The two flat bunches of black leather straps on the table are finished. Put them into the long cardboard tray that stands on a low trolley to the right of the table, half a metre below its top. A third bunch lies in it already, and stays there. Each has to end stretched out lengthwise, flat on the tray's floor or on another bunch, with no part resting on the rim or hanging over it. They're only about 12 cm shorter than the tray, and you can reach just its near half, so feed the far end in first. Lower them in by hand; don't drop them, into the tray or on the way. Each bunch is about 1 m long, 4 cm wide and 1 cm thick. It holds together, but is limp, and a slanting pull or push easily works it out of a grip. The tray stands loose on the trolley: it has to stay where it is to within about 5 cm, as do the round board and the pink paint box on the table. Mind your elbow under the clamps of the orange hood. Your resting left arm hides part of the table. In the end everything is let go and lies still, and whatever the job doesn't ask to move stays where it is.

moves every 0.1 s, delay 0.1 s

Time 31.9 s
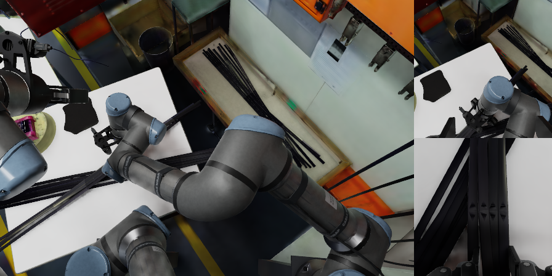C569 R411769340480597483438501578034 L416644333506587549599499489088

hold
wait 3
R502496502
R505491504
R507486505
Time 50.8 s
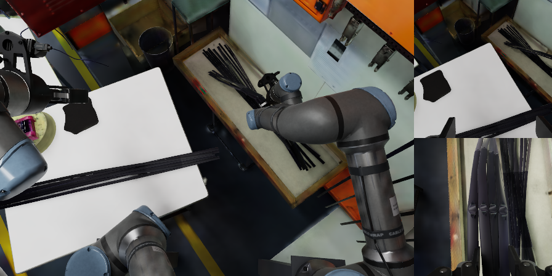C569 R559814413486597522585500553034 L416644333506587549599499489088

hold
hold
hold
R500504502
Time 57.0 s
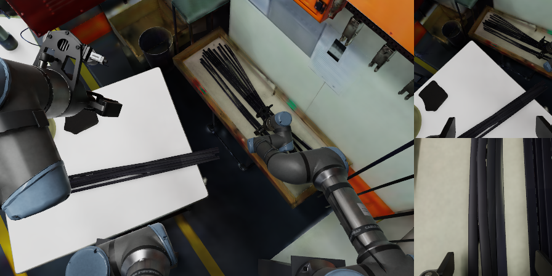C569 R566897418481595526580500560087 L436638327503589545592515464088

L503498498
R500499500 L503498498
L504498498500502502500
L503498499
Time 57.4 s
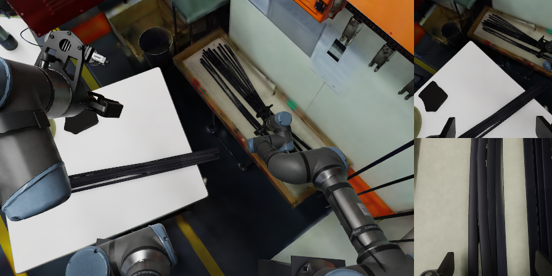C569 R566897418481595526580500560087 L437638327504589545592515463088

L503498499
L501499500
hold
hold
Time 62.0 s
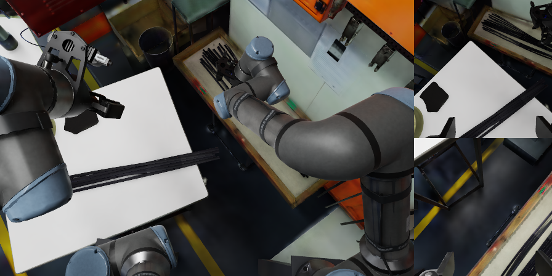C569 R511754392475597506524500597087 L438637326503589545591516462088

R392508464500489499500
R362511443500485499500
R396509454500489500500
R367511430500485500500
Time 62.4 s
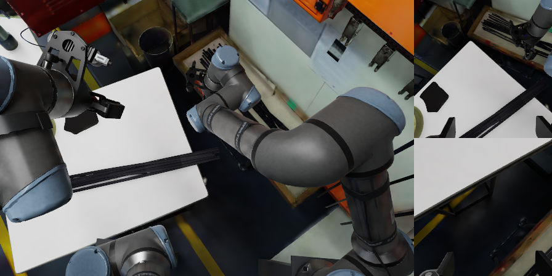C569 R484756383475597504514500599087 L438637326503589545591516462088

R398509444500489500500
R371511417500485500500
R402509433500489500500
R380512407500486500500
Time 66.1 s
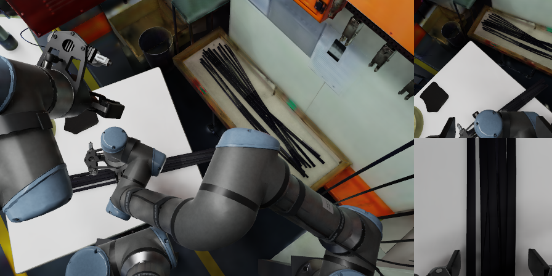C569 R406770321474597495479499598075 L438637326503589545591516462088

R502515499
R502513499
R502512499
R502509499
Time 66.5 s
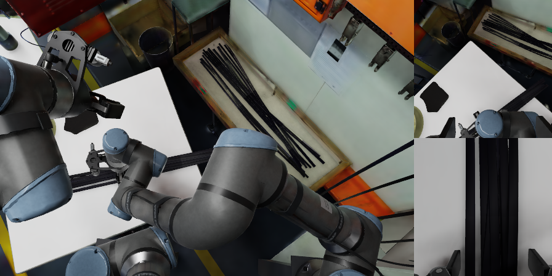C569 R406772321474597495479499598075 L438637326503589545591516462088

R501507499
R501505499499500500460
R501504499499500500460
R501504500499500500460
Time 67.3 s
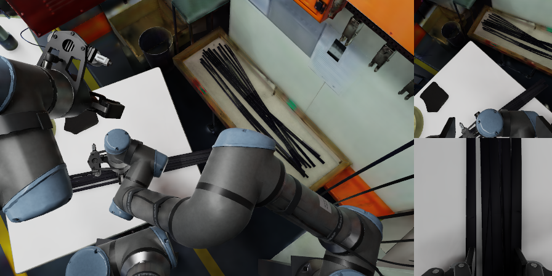C569 R407774321474597494479500598045 L438637326503589545591516462088

R500501500500500499460
R500501500500500499460
hold
hold
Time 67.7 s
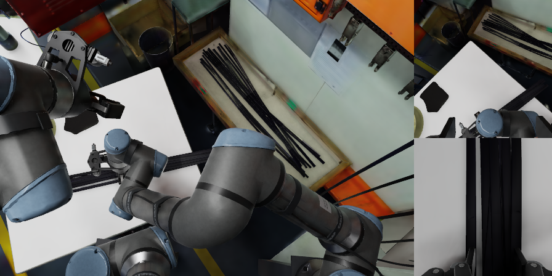C569 R407774321475597494479500598044 L438637326503589545591516462088

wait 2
R502495500
R503489500
R504483500
R504479500
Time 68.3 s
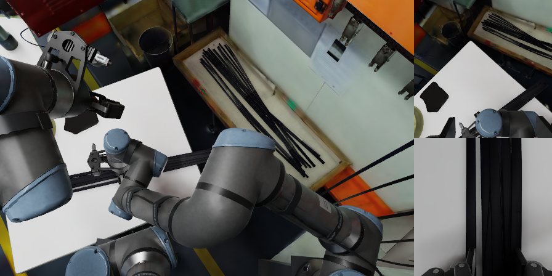C569 R407774321475597494479501598044 L438637326503589545591517462088

R503481501
R502486501
R501491501
R501494500
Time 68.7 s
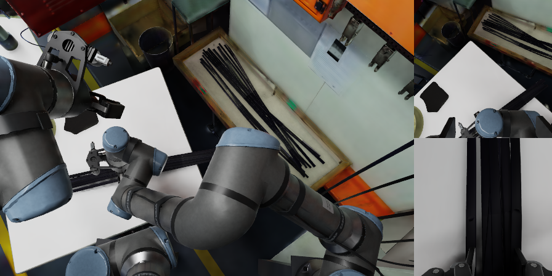C569 R407770321475597494479501598044 L438637326503589545591517462088

R501496500
R500497500
hold
hold
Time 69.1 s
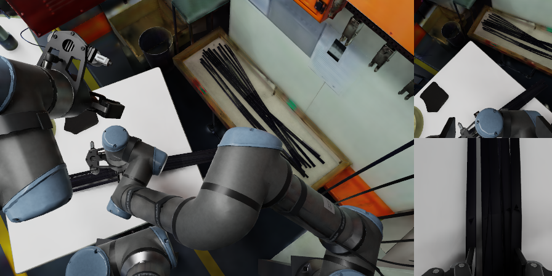C569 R408769321475597494479501598044 L438637326503589545591517462088

hold
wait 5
R505494507
R521474524
R548443549500499500490
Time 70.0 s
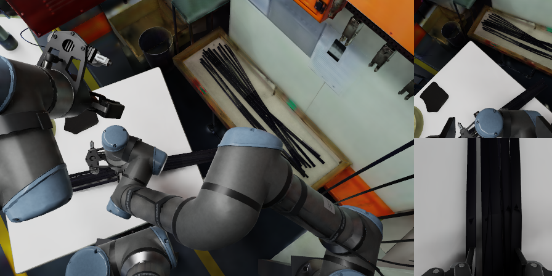C569 R408769322475597494479500598044 L438637326503589545591517462088

R582406575500498500490
R574417565
R603394575499497501490
R581419554
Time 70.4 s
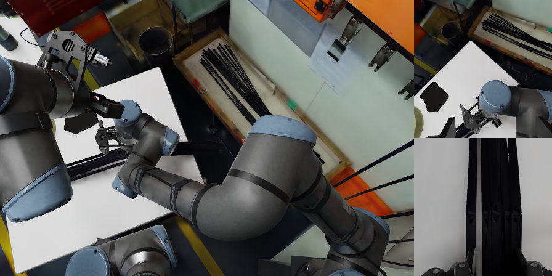C569 R422752336475597494478500598044 L438637326503589545591517462088

R613397559499497501490
R590421543
R622399544499498502490
R596422531
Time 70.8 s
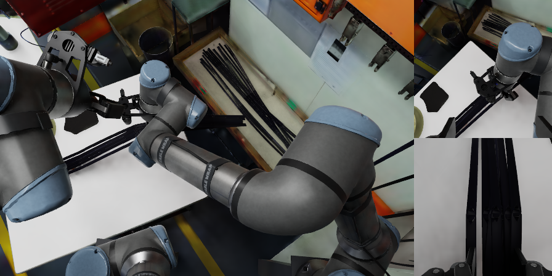C569 R445730350475596493476501597044 L438637326503589545591517462088

R625405527499498502490
R597428517
R619416511500498502490
R590437505
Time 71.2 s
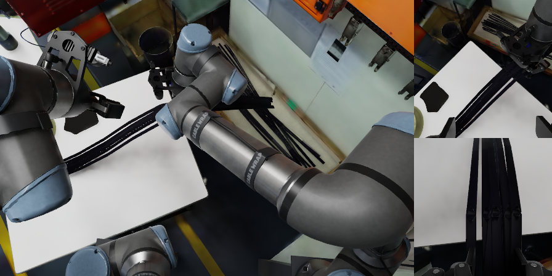C569 R471710357473596492475501597044 L438637326503589545591517462088

R603430498500498503490
R600433491500498503490
R588443489500498503490
R564458490
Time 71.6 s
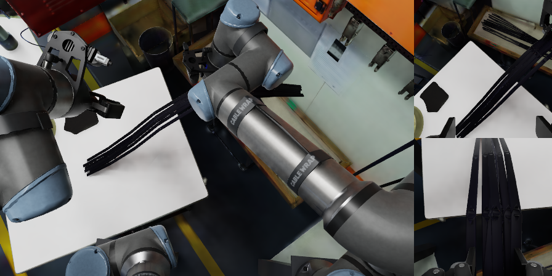C569 R494693357472596492473500596044 L438637326503589545591517462088

R540474492
R522486494
R511493496
R506497497
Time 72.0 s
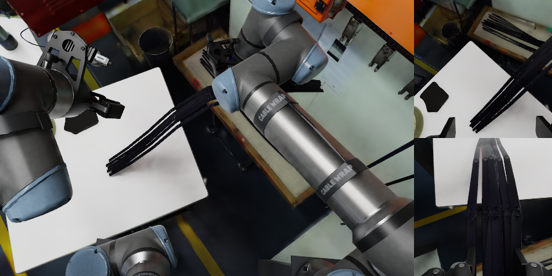C569 R506685356470595491472500596044 L438637326503589545591517462088

R503499498
hold
hold
R498501500
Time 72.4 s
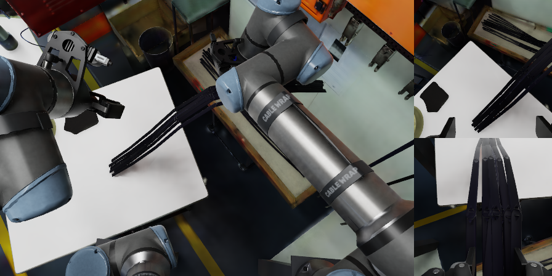C569 R508684355470595491472500596044 L438637326503589545591517462088

R498501501
R498501501
R498501501
R498501501
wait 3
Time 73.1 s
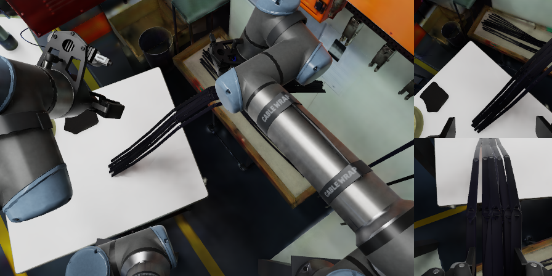C569 R508685355470595491472500596044 L438637326503589545591517462088

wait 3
R500497504500502500490
R498489515500508499490
R496478531500515499490
R494465550500524498490
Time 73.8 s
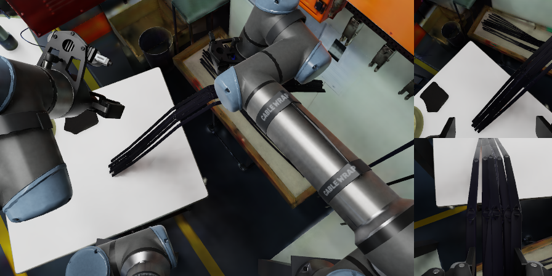C569 R507684356470595492474500597044 L438637326503589545591517462088

R493452567500533498490
R494443579500540499490
R496436586500545500490
R499434587501547501490
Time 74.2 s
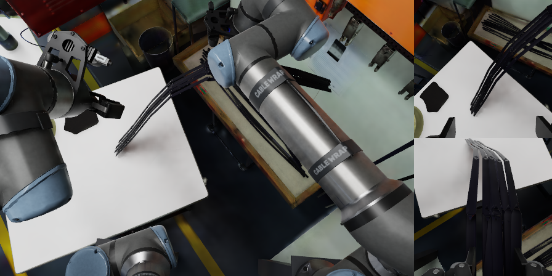C569 R505673371471596499498500600044 L438637326503589545591517462088

R502436583501546502490
R505441574501543503490
R506450562500537503490
R506463546500528503490
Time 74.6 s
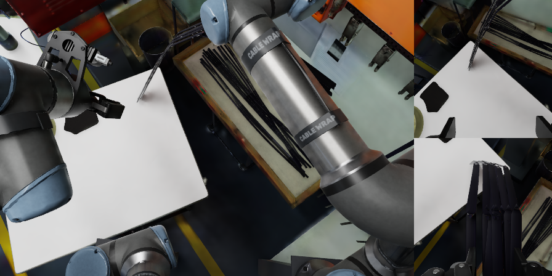C569 R505658391471595511535499594044 L438637326503589545591517462088

R505476529500519502490
R504486517500511501490
R503493508500506500490
R502497504
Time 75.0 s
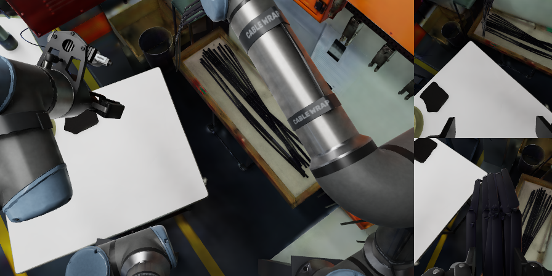C569 R506651399472595517552500585044 L438637326503589545591517462088

R501499502
hold
hold
hold
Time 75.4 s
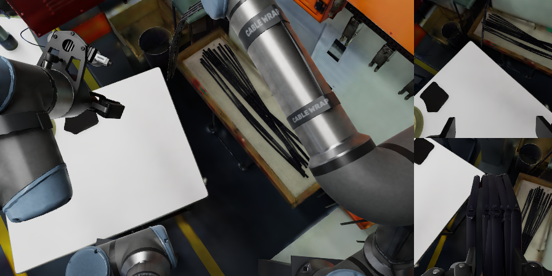C569 R506650400473595517554500584044 L438637326503589545591517462088

hold
hold
hold
hold
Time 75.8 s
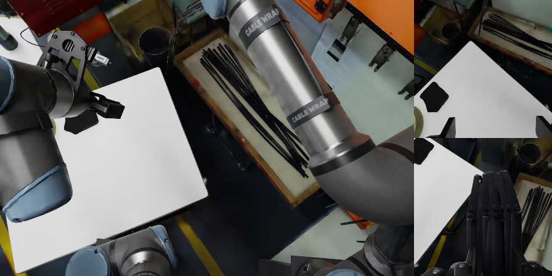C569 R506650400473595517554500584044 L438637326503589545591517462088

hold
hold
hold
hold
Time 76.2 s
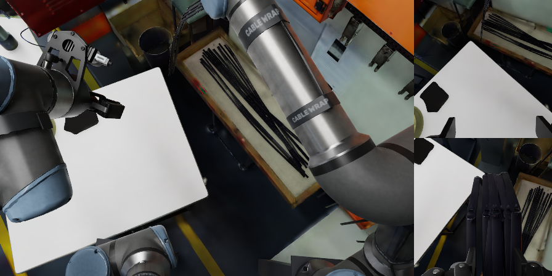C569 R506650400473595517554500584044 L438637326503589545591517462088

hold
R499506506
R496523523500503501490
R493549549500506500490
R491582577500509500490
R492617601500513500490
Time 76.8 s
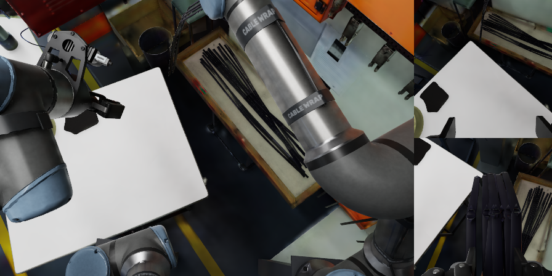C569 R506656405473595518555500583044 L438637326503589545591517462088

R494601584500511500490
R499627593500513500490
R501596567500509500490
R506625577500511500490
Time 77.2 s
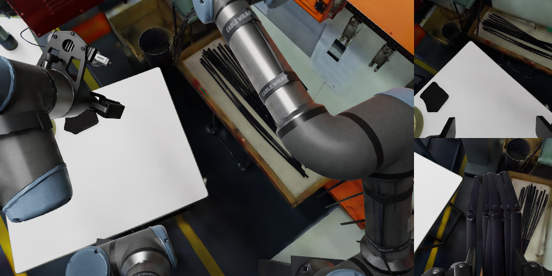C569 R504682427475595520563500578044 L438637326503589545591517462088

R506597557500509500490
R512627566501511500490
R510599549501509500490
R516627554501511500490
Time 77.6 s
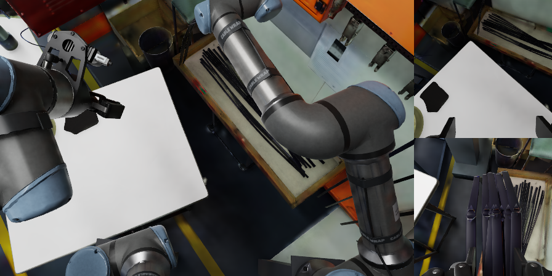C569 R506708443477595522569500572044 L438637326503589545591517462088

R514598539500509500490
R520619541500510500490
R524628538500511500490
R520604529500508500490
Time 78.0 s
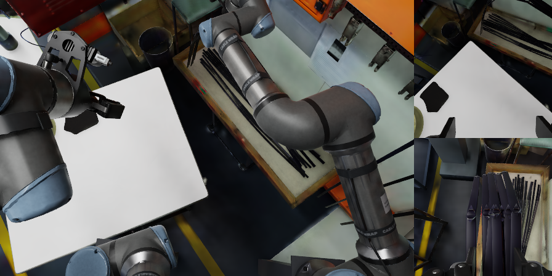C569 R509735453478595524575500567044 L438637326503589545591516462088

R521600524500508500490
R517578517500506500490
R512554511500505500490
R508534507501503500490
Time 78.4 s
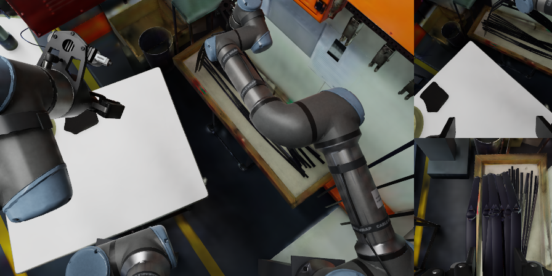C569 R514760460480595525579500562044 L438637326503589545591516462088

R504518504
R502508502
R501504501
R501503500
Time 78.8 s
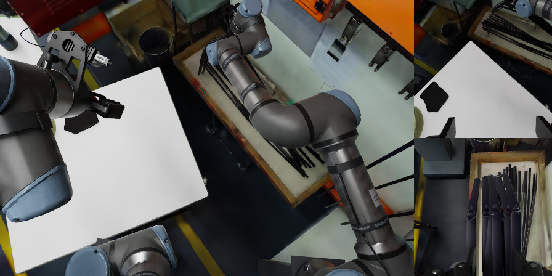C569 R515765461480595526580500560044 L438637326503589545591516462088

R501502500
hold
hold
hold
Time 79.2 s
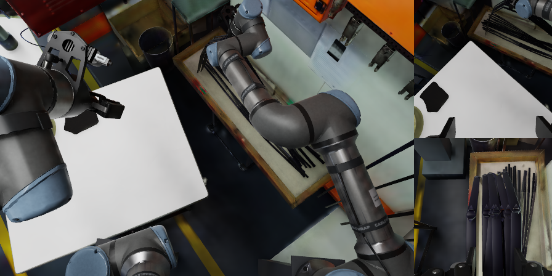C569 R516766461481594526580500560044 L438637326503589545591516462088

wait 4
R501502499
R506511495
R513525489499500500490
R522540481
R531552471499500499490
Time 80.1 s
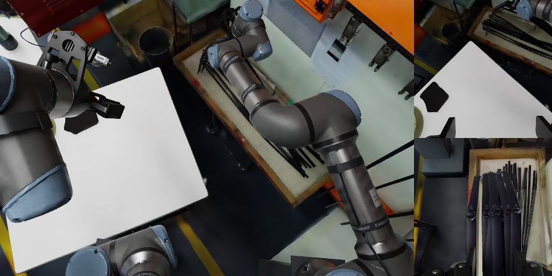C569 R517770459481595526580500560044 L438637326503589545591516462088

R540563460498500499490
R548572447498500498490
R554575434
R558575423498501498490
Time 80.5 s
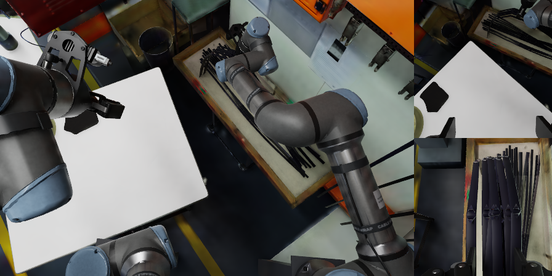C569 R526785451482595524580500560044 L438637326503589545591516462088

R560570415
R559563410498501498490
R555553411
R549542416
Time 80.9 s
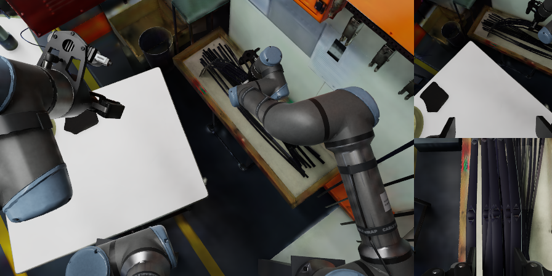C569 R540803431484596522581500559044 L438637326503589545591516462088

R540531428499500499490
R530520446
R519511465
R511505480
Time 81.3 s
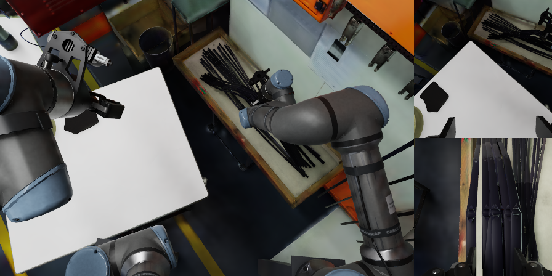C569 R550812413485597521581500559044 L438637326503589545591516462088

R505501490
R502499496
R500498499
R500497501
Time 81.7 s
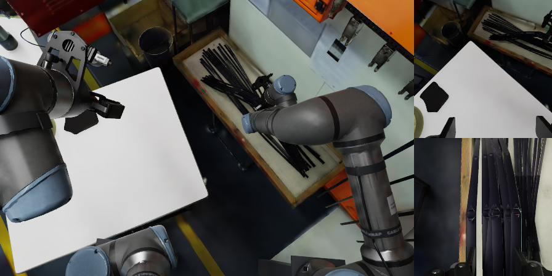C569 R552814409485597521581500559044 L438637326503589545591516462088

R500497501
R499497501
R500498501
hold
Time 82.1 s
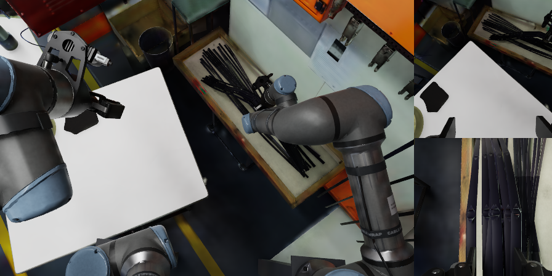C569 R552813409485597521581500559044 L438637326503589545591516462088

hold
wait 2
R499506503
R497522509
R494545518
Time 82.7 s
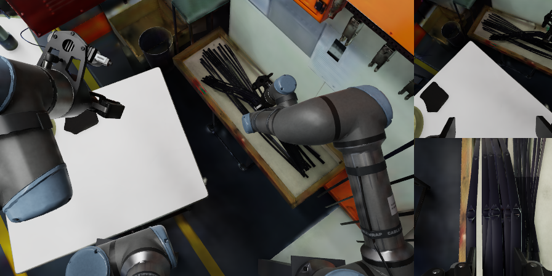C569 R552813410485596521581500559044 L438637326503589545591516462088

R492575525500500501490
R490603529501500501490
R490627527502501502490
R493605519
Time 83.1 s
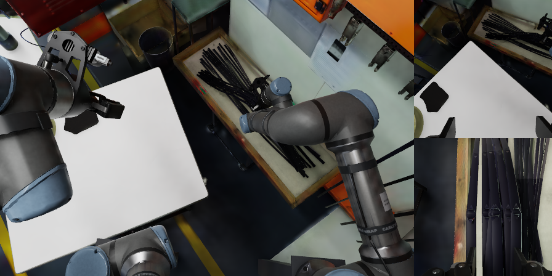C569 R550828415484596522581500559044 L438637326503589545591516462088

R495617512
R498625502502501502490
R499601498
R501609490
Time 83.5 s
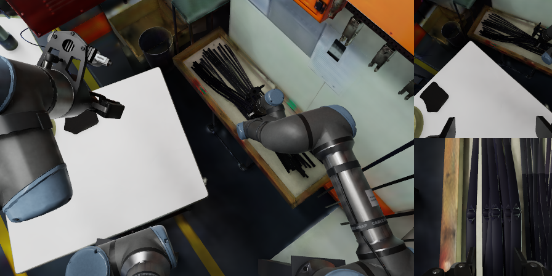C569 R549855420483596524581500558044 L438637326503589545591516462088

R503610481502500501490
R505610475
R506600471502500501490
R506579473
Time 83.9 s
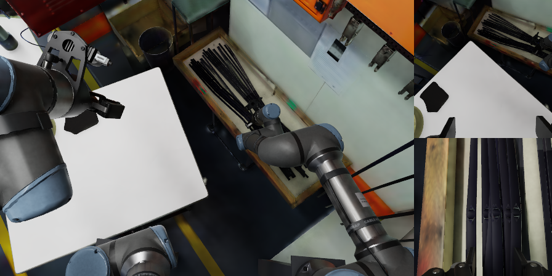C569 R549881417482595525581500558044 L438637326503589545591516462088

R504553479
R503532486
R501518491
R501510495
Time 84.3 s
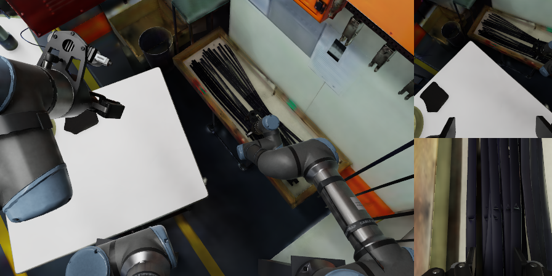C569 R550895412481595526581500558044 L438637326503589545591516462088

R500506496
R500504497
R500503497
R500502498
